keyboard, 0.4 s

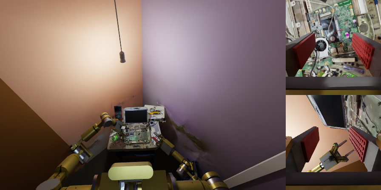R 98 1100 554, -67 11 74, -22 91 -34, 48. L -175 1145 615, 38 92 10, -19 19 -96, 57. Camera 1237, 0 71 70, 100 1 0

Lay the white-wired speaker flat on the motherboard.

R> z2 L> a1 r3 s1 z2
